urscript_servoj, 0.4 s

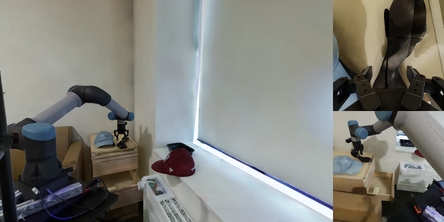R joints -172 -27 57 -120 -90 -26, 791 247 46, 0 0 -100, 56 -83 0, 62. Camera -388 -829 530, 88 45 -13, 45 -89 2
servoj([-3.0022, -0.4739, 0.9934, -2.0893, -1.5709, -0.4583])
rq_move(70)

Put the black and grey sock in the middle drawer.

servoj([-3.0029, -0.4367, 0.9948, -2.1274, -1.5709, -0.4599])
rq_move(69)
